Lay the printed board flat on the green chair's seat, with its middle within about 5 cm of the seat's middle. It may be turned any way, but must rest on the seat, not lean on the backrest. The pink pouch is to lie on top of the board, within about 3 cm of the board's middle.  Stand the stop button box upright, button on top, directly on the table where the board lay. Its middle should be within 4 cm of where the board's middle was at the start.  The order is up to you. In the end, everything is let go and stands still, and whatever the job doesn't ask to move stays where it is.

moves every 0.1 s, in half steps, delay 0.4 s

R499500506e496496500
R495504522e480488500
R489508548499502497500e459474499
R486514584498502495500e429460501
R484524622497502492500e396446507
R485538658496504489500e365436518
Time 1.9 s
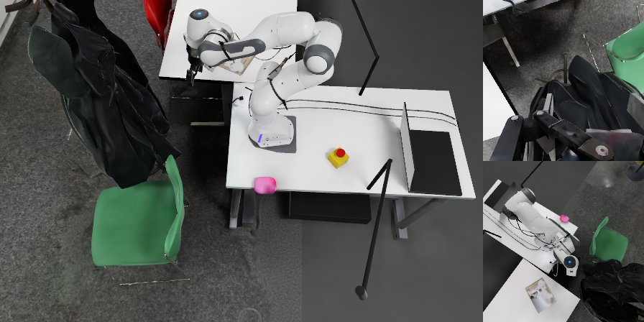C563 R455824519484599495462489408088e576737486

R495554691497504488500e339434535
R511572718498504486500e319440556
R534590740497506483500e308452580
R563606753498506481500e303468604
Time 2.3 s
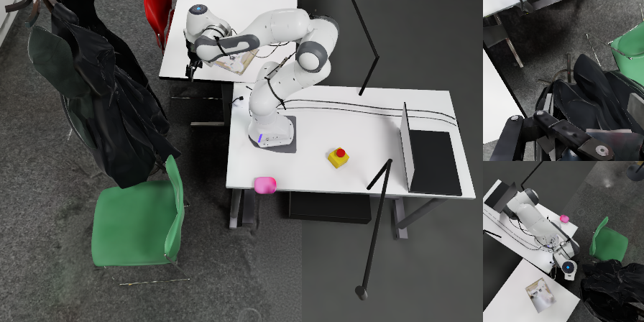C563 R454826529485599494460489409088e569733486

R549584687498502486500e353484587
R572594689497502483500e357500602
R602606691497502483500e365516619
R646624711498502481500e368534640
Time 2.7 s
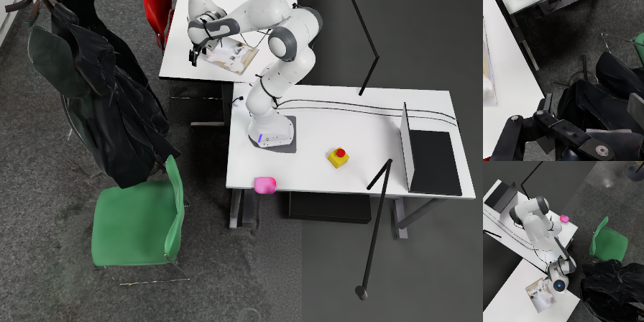C563 R458835559491599494455491411088e549726491

R620600662498502486500e400532613
R643610655497500483500e409546623
R658612644496498480500e422560629
R688620642496498480500e433574639
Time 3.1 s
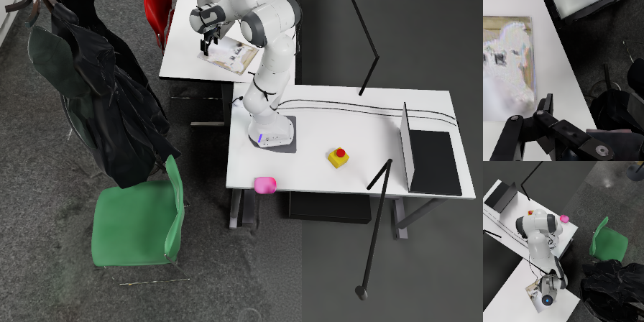C563 R472848586500600494452494413088e529725504

R647592606496498485500e451560607
R652592591496496485500e461566605
R643586576495494487500e471568597
R643580567495494487500e478568591
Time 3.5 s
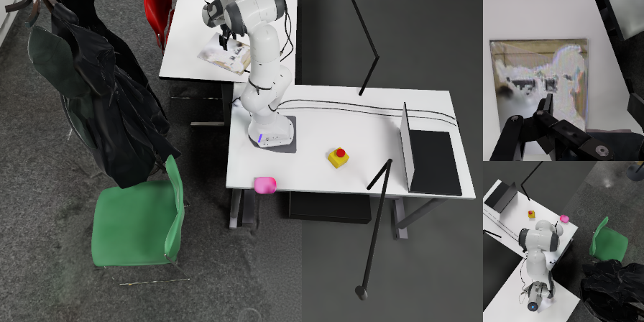C563 R495864609509599492450498414088e517730521

R633570556494494489500e488564580
R596552541497496492500e491550559
R550530529e494532537
R515514520
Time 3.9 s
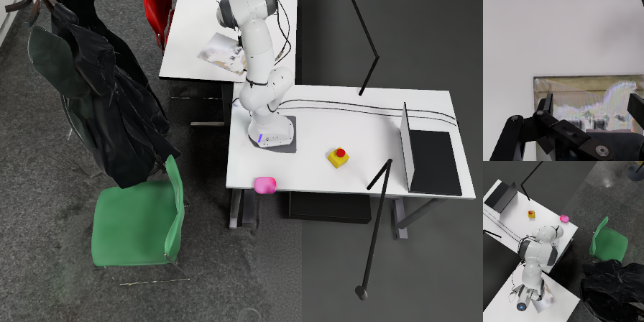C563 R520878621518598489450500413088e512739536

R498502514
R496498509
R495498506
R496500505
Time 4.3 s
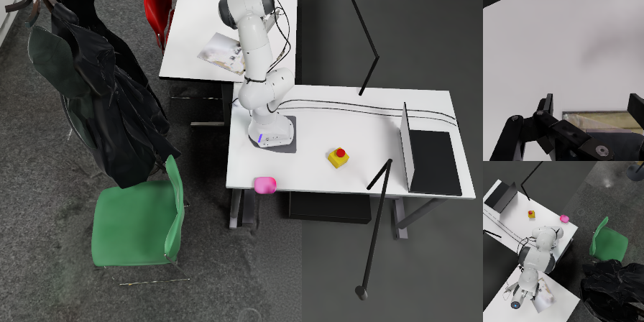C563 R536886625524596487451500413088e511746545

R497500503
hold
hold
hold
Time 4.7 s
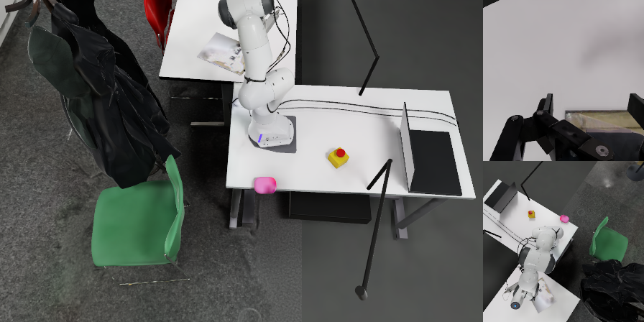C563 R535886627524596487451501413088e511746545

hold
hold
R503506499500500500460
R503512499500500500460
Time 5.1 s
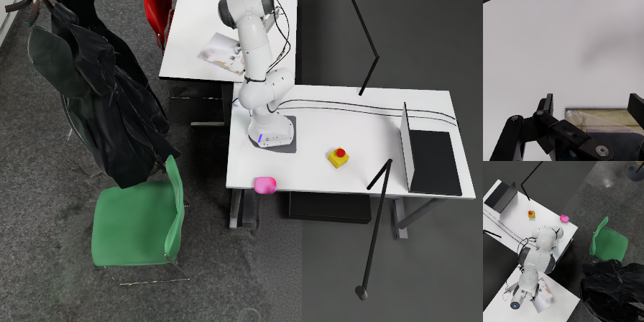C563 R535886627523597488452500412088e511746545

R503514499500500500460
R503518499498500499460
R501520498498500499460
R501518498500500500460
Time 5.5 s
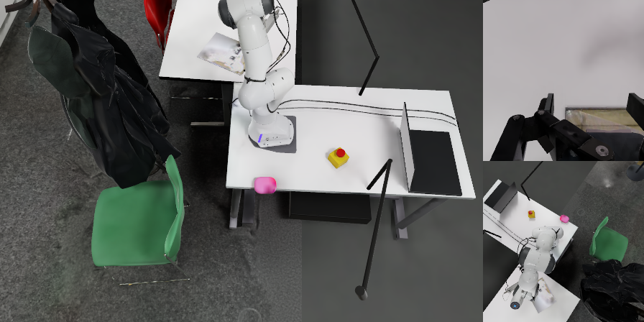C563 R535886627523597488452500412081e510747545

R499520502500498500467
R499522502500498500477
R497520501499500502486
R496522500499500502495
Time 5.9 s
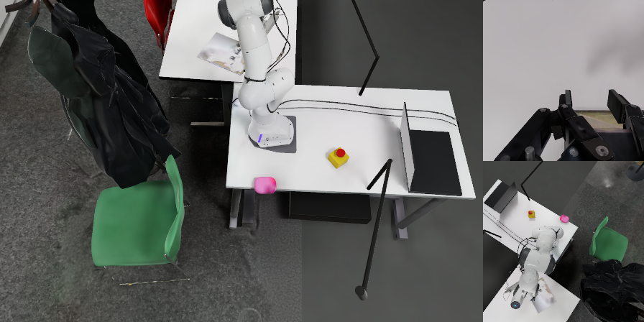C563 R535888627523597488452500412043e510747546

R496522500
R495520502
R495522502
R495522502
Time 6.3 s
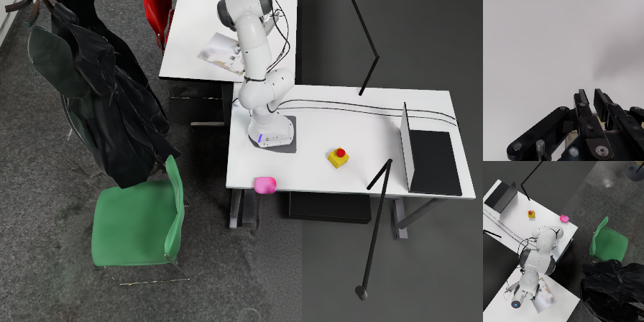C563 R536890627524596488452501412015e509749547

R497520503
R496520505
R496520505
R494522504
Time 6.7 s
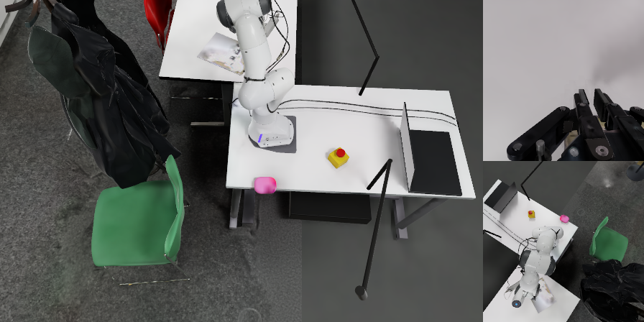C563 R536892626524596488452501412015e509750548

R494522504
R494522504
R496522505
R496522505
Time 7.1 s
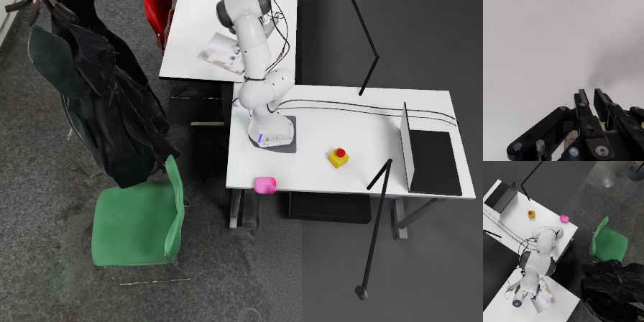C563 R536894626524596488452501412015e508751549

R496522505
R494522504
R494524504
R493524506
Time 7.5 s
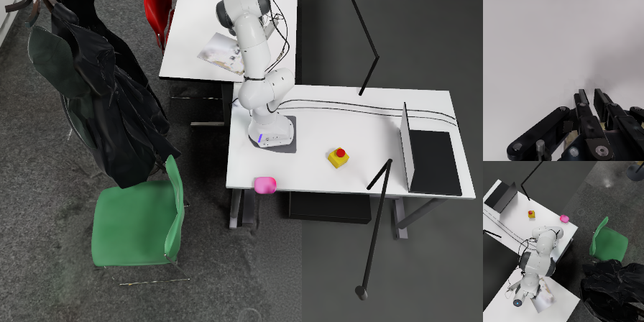C563 R536897626524596488452501412015e508752550

R494524504
R494522504
R494522504
R500500500500500500500
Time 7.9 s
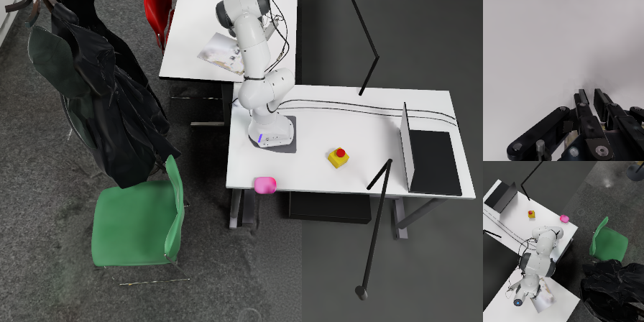C563 R536899626524596488452501412015e508754551

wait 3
R500512500
R501526498499502502500
R496530500
R490532502
R482530505
R475528506
R470526508
R465526508e492522514
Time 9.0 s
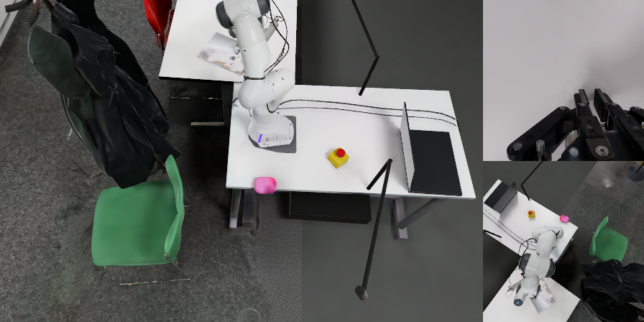C563 R536900627524596488452501412015e508755552

R460530510
R462530507
R466532502496502500500
R467534500
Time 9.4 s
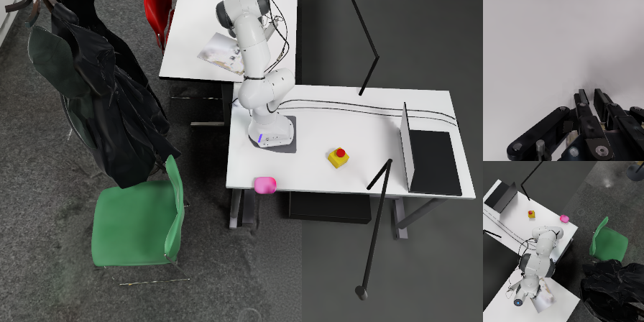C563 R535900627523597489453501412015e508755552

R467532500496502498500
R466534498
R466536498496500498500
R462532496e483526512
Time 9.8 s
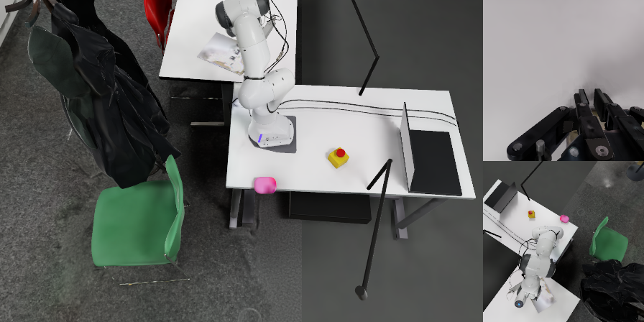C563 R532900630523597490454501411015e507755553

R457532498
R454530499495498498500e482526511
R449532501
R452528498
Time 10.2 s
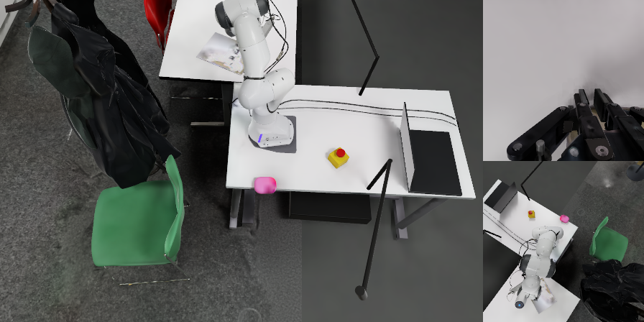C563 R530900631523597490455502411015e507756553

R452530498495498498500e480526511
R447532500495498498500
R451536497495498498500e481528513
R450538499495498498500
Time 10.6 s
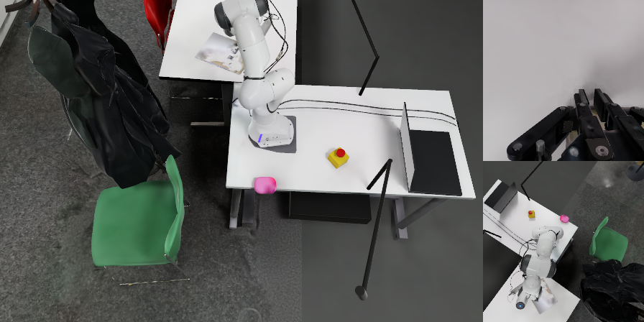C563 R528900632523597491457502410015e506756553

R449542497495498498500e477534516
R445542499495496498500
R444540497493496497500e476532513
R441538500493496497500e476534515
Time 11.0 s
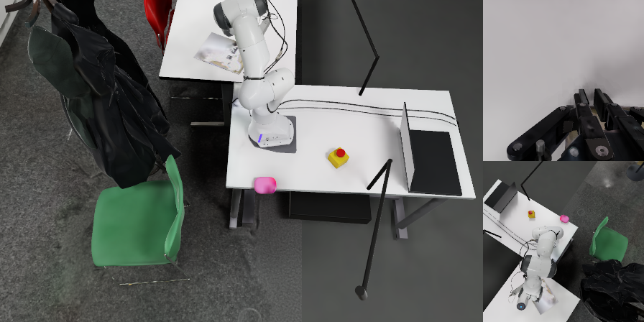C563 R526900632523597492458502409015e505757553

R438540501493496497500
R440544497493496497500e473538516
R434538501493494497500
R427542497491494496500e469538515
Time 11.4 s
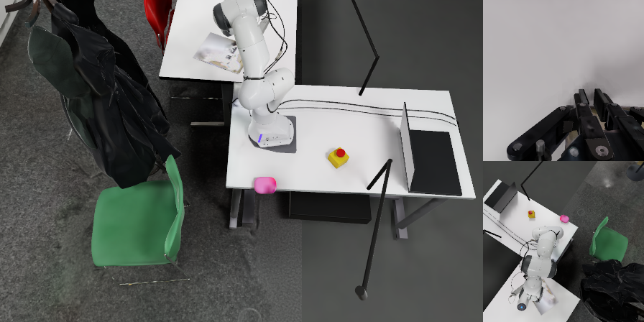C563 R525900633523597492459502409015e505757553

R421542499491492496500
R429538496491494496500e470536513
R428538498491494496500
R443540496494496495500
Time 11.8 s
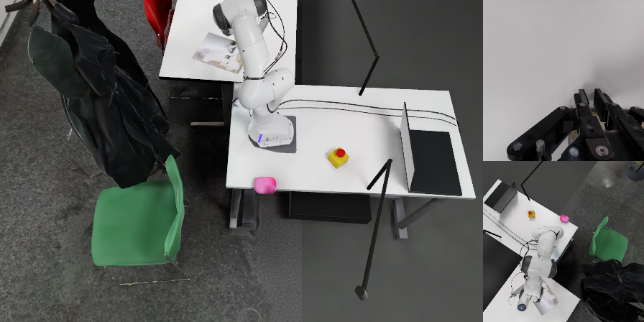C563 R523900635523597493460503408015e504757553

R452536496492498494500e478534514
R446532498492498494500
R453536496494498495500
R463540494494500495500
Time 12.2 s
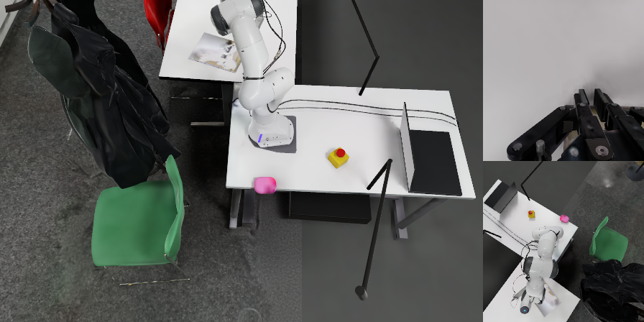C563 R518900636523597493464502407015e502759553

R470540493494500493500
R470540493494500493500
R468538494496500494500
R463534494496500494500e480530511
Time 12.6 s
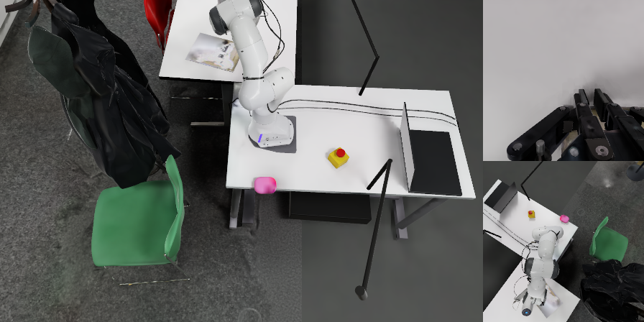C563 R512900638524597493467501406015e500760553

R460536495496498494500
R458530496494498493500e478530510
R452530498494498493500
R455528497494498493500
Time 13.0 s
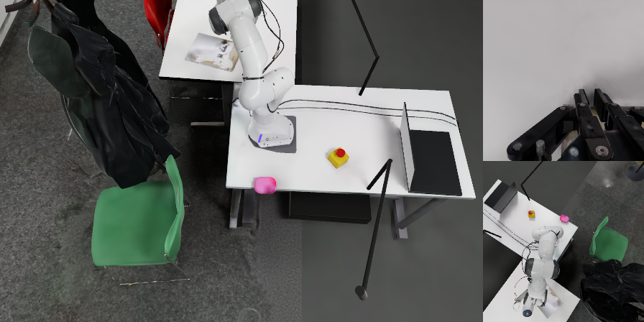C563 R511900638524597493469501405015e500761553

R465528495496500494500
R468522494496500494500
R470526493496500494500
R470530493496500494500
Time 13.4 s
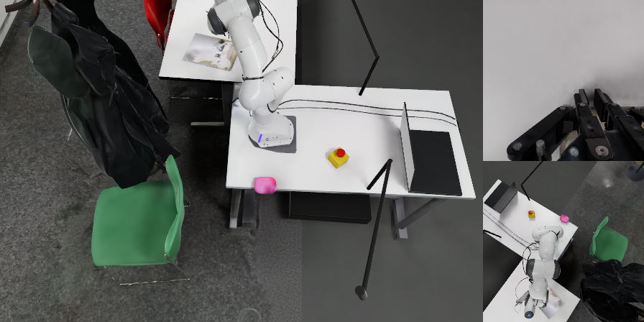C563 R507900640525597494471501404015e498762553

R476528491496502494500
R473530492494502493500e485528509
R468530494494500493500
R473530492496500494500
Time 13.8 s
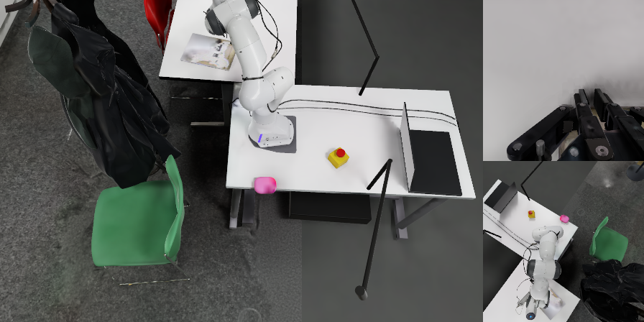C563 R503900641525597494474501404015e497763553

R468530492496500494500e485528509
R465532495496500494500
R473534492496500494500
R481534489496502494500
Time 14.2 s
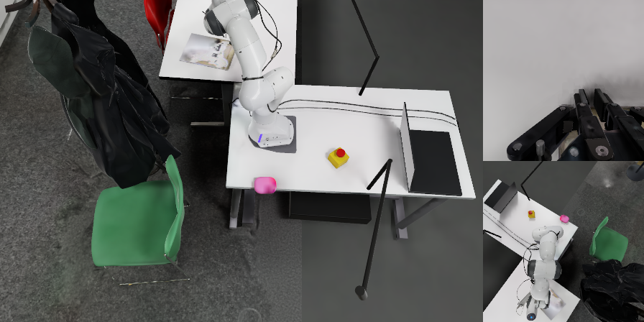C563 R502900641526596494474501403015e497763553

R488538488496504494500
R489536486496504494500
R489534486496504494500
R500500500500500500500
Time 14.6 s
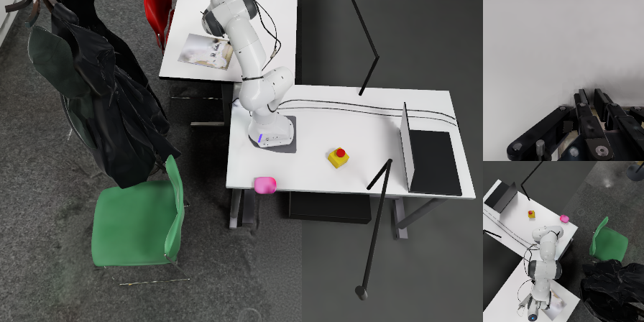C563 R499900642526596495477501403015e496764553

hold
hold
hold
hold
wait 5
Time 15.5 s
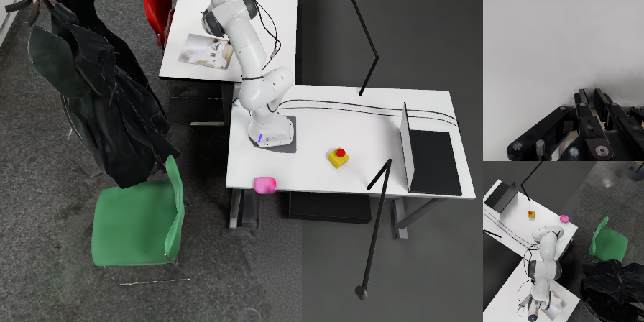C563 R499900642526596495477501403015e496764553

hold
hold
hold
hold
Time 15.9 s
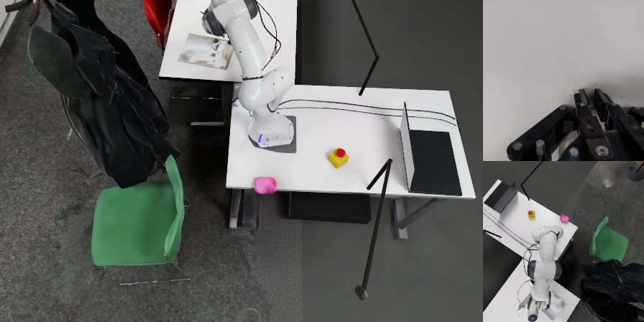C563 R499900643526596495478501403015e496764554

R493466501500494500500
R486434507500484500500
R474432514501470498500
R465438519499458497500
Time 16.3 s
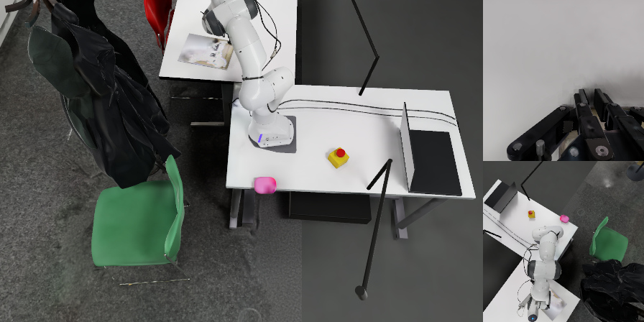C563 R499900643526596495477501403015e497764554

R459456517497448497500
R459474519495444496500
R458486525498442495500
R459490532500442496500
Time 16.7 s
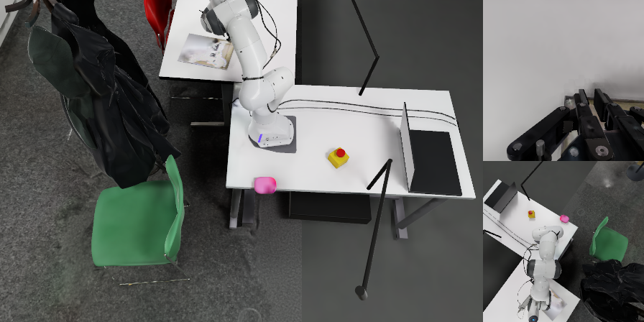C563 R497895645527596499484503401015e497762553

R460492535500440496500
R459492536500440496500
R460494539500440496500
R459498541501440494500
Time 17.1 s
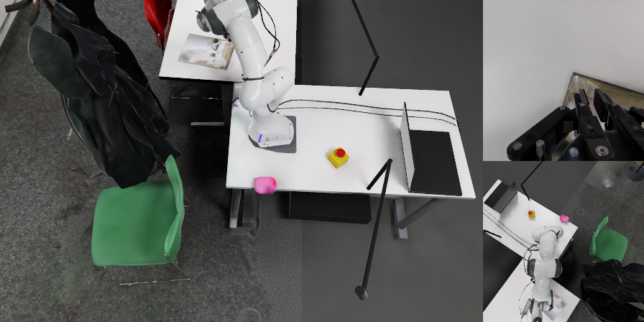C563 R490891647527596505509503400015e497760551

R459502543501440494500
R460506544501440494500
R460508545501440494500
R461510546500442496500
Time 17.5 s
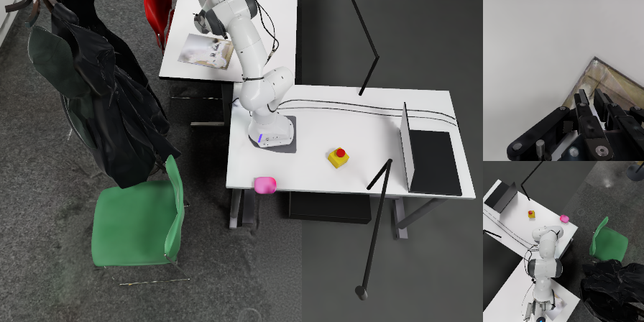C563 R483890651526596513535503407015e496760551

R461512546500442496500
R461514546501442494500
R461514548501440494500
R461516548501440494500
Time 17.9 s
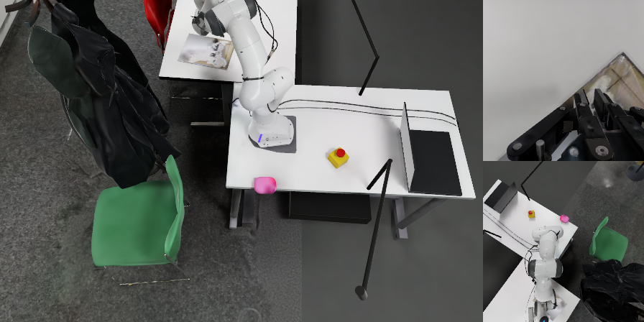C563 R476889655523595521560503420015e496761551

R461516546501442494500
R468516542501448494500
R475516537501456494500
R481520533501464494500
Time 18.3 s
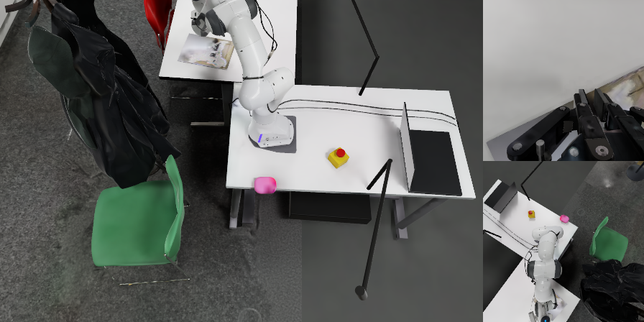C563 R469890660518595527579503438015e496763553

R485522528500470496500
R488526525500474496500
R489526524500476496500
R491526524500478496500
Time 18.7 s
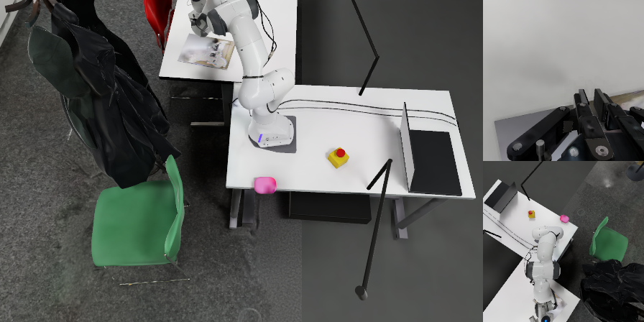C563 R464890664512594531591502458015e498766556

R492526523500478496500
R495522520500482496500
R499518517500486496500
R502516514500490496500
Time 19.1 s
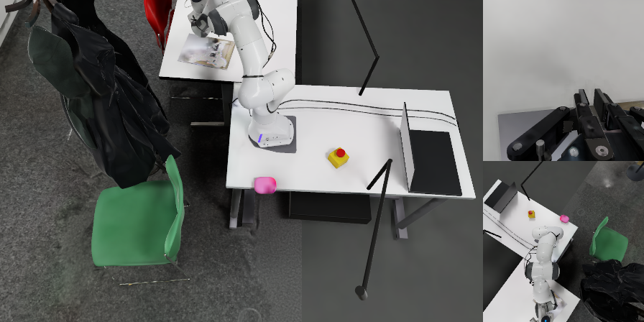C563 R461892666510594532594502467015e498768557

R503514512500492496500
R504514511500492496500
R504514511500494496500
R505512509
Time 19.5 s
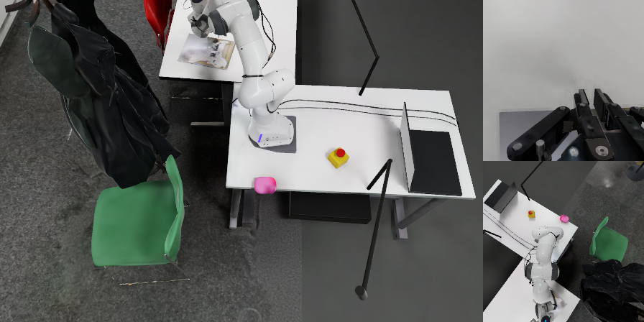C563 R460893667508594533596501472015e498770558

R505510509
R506504507
R505500504
R502496501
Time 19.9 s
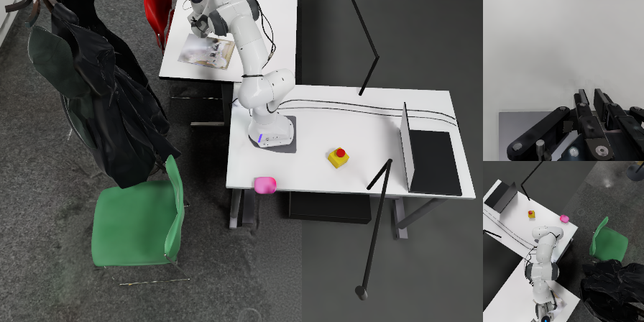C563 R460894667508594533597501474015e498771559

R501496498
R500498496
R498498495
R499498493
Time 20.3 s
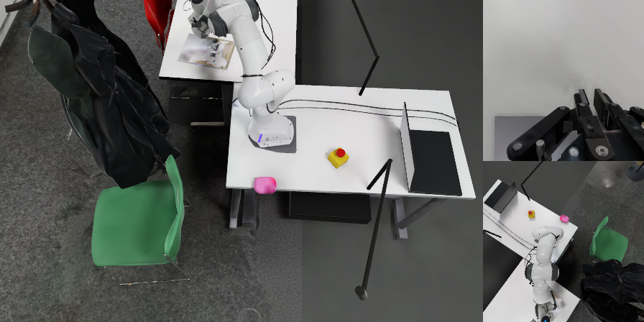C563 R461895669509594533597500476015e498772559

R499498493
R501498494
R502500495
R504500495
R504500495
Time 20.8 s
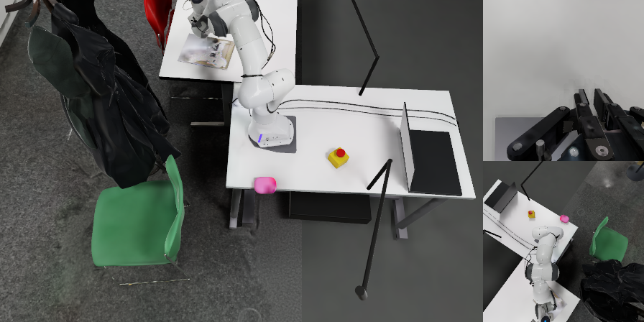C563 R460895669509594533597500475015e498772559

R502500495
R502500495
R502500495
R502498496
R502498496
R501502498
R501508498
R499508497
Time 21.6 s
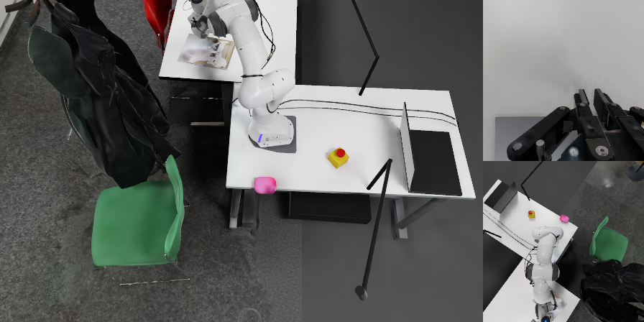C563 R461896669509594533597499475015e498772559

R499512497
R500500500
R500500500
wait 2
R499502502
R499508502
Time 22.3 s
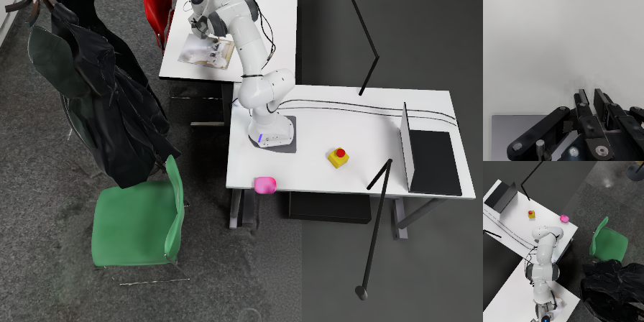C563 R461896668509594533597499475015e498772559

R499512502
R498516504
R498518505
R497520507
R496522509
R496524509
R492524512
R492524514
R491524516
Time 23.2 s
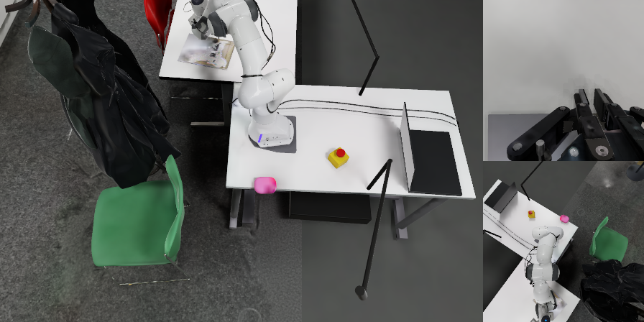C563 R461898667510594532597498475015e497773559

R490524517505498504500
R489524519505498504500
R488530521505498504500
R500500500500500500500
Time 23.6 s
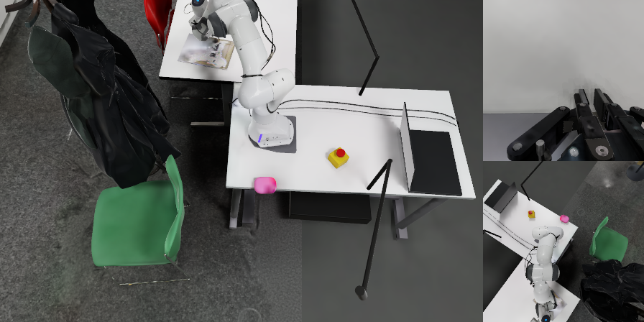C563 R462900666510595531597498475015e497773560

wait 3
R500512500502498501500
R500524500505498504500
R498526495505498504500
R494528489505498504500
R490528482
R489528475
R485528469
R483528464
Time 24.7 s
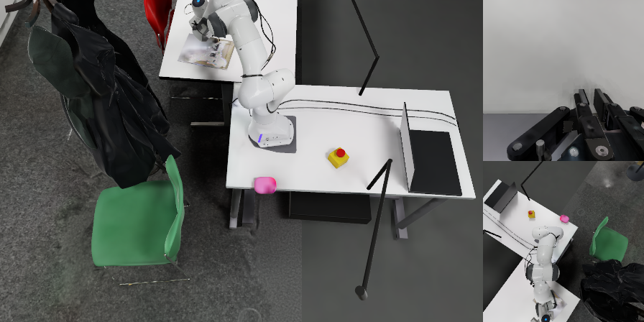C563 R462900666509594532597499475015e497774560

R485528460
R488530459
R491526456
R493530457501500503500
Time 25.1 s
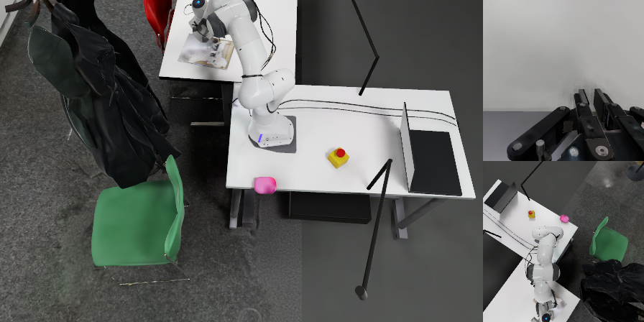C563 R461900666509594533597499477015e496773559

R494530455
R495530454
R495530454500498500500
R496530452
